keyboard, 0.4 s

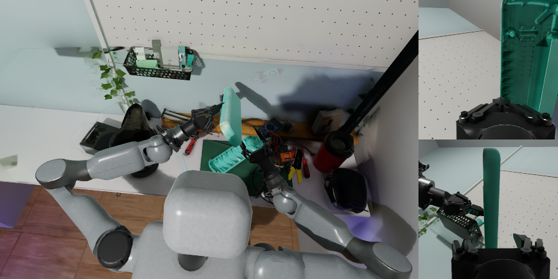R 158 754 540, -54 -54 65, 78 -61 14, 70. L 66 674 609, 80 -41 43, 57 73 -37, 2. Camera 1119, 2 83 56, 100 -2 0

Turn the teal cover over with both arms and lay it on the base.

R> x1 L> a1 x2
